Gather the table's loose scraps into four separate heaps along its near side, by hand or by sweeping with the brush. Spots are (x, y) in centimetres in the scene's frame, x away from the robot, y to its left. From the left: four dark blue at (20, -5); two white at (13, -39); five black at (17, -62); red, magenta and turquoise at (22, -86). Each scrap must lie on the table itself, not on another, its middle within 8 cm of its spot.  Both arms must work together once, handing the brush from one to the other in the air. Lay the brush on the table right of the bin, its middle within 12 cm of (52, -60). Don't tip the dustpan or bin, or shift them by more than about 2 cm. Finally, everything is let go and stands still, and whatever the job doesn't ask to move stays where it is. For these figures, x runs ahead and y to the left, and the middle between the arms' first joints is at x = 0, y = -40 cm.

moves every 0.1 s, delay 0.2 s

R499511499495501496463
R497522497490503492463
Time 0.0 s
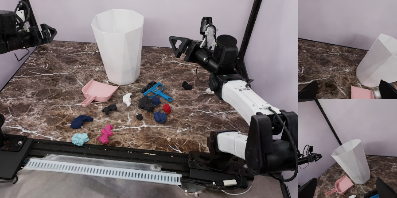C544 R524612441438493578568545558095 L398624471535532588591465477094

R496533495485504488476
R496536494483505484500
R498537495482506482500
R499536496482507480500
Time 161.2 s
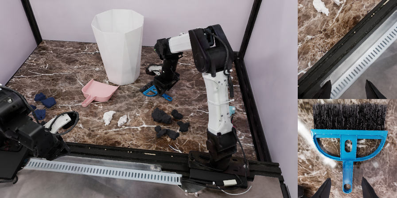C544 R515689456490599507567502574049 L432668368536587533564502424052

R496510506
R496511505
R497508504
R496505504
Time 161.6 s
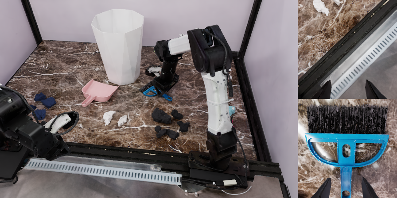C544 R514691457489599508567501574049 L432668368536587533564502424052

R497502504
R497501503
R497502503
R497502502
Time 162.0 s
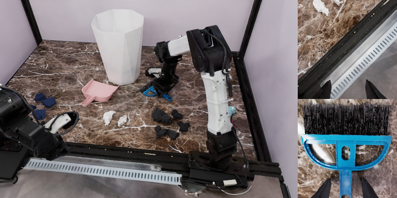C544 R514693458489599508567501574049 L432668368536587533564502424052

R497501502
R498501502
hold
hold
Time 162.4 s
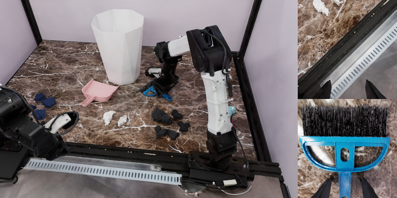C544 R514693458489599510567500574049 L432668368536587533564502424052

hold
R500500499500500500460
R500499499500500500460
R500500499500500500466
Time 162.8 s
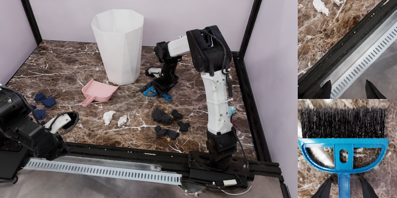C544 R514693459489599510568500573042 L432668368536587533564502424052

R500499499500500500484
R500499499500500500484
R500499499500500500484
R500485499 L505497508499498494500
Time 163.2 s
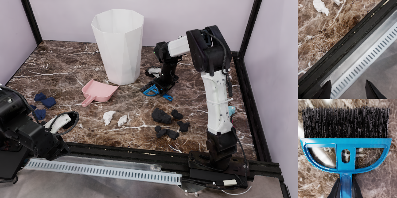C544 R514693459489599510568500573017 L432668368536587533564502424052

R500471499 L509494515498495489500
R500459500499501503490 L514490521497493484500
R498448501499503507490 L520482525496491479500
R496443504499505515490 L524478526496491476500
R493443502497508522490 L525478526497491476500
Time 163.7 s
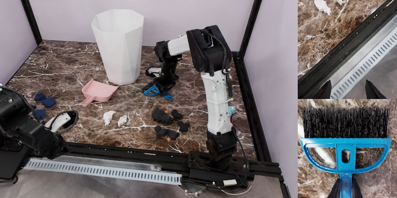C544 R514691458490599508568501573017 L432670371539586532567497426052

R492446501495510526490 L525479526497491476500
R489450499494510528490 L526478526497491475500
R483450497494509530490 L526477526497491475500
R478449497495509531490 L526475526497491475500
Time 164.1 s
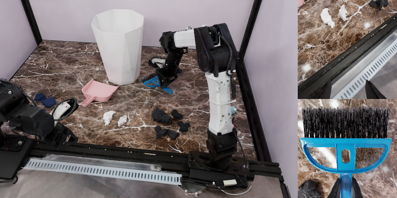C544 R514681458476597505573514567017 L436667378551580532572481433052

R476448497495510532490 L527474526497490474500
R476448497496510533490 L526474526498490474500
R475450495495510533490 L525474526498490474500
R475453494495510533490 L525472526498490474500
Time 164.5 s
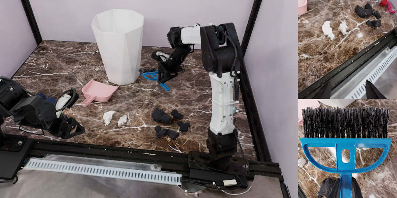C544 R510673457455589502573536558017 L441665385562571534573466440052

R473454496495510533490 L525470527497490474500
R473454497496510534490 L525469527497490473500
R473453499497510534490 L524469527497490473500
R473452500498510533490 L523469526497491473500
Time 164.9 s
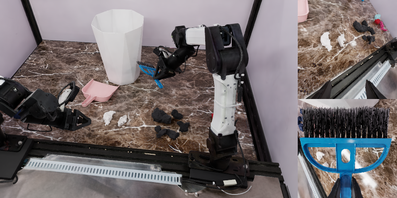C544 R504667454435576501568558545017 L446663392570561538571451449052

R473450501499510534490 L525468529497490472500
R472449502499510534490 L526469532497488470500
R471449501500509534490 L528470534496487469500
R470447502501508534490 L527469535496487467500
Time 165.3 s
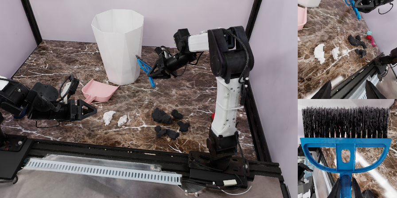C544 R499662452419559506557576530017 L451659400577547543564436457052

R472449501503505530490 L525466533495488468500
R475450502505503527490 L522464531495488468500
R480451503506502523490 L519464529495489469500
R483453501507502521490 L518466528495489470500
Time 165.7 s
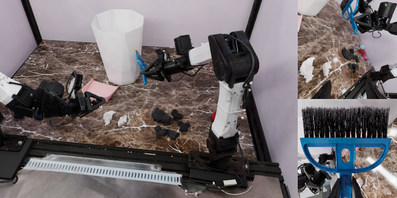C544 R492658451409539514541590517017 L458657409579533551554423466052

R484455498506502520490 L517466529496489471500
R484457497506502519490 L518464529496489470500
R484458497507502519490 L519460529496489469500
R486459499507503518490 L518458528496489469500
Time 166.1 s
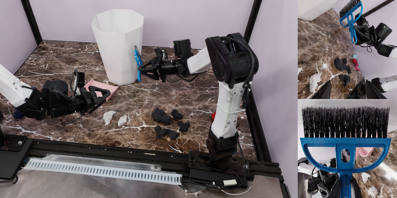C544 R488653451405525518527595512017 L462655416579521557542413474052

R490465501507503515490 L513461523497491474500
R491470502506503513490 L510464520497492476500
R492475502505503511490 L508468518498493479500
R492480501504503510490 L508471518498494480500
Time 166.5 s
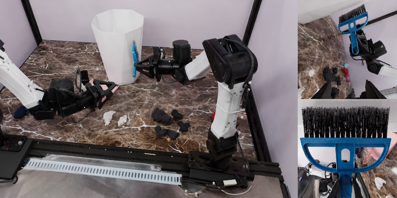C544 R484647449403512521514598511017 L467651422577509564528406480052

R493482500504503509490 L507474517498495483500
R494483501505503508490 L505475515499495484500
R495483501505503508490 L505475513499496485500
R494483501505503508490 L506477513499496485500
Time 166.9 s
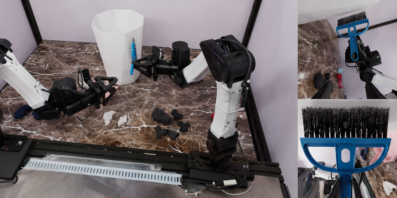C544 R482644449403505523508599509017 L469649425574503567519403483052

R494484501505503509490 L505479514499496486500
R495485501505502507490 L504479512499496487500
R497486501506502505490 L502480510500497489500
R499485501506501504490 L501481507500498491500
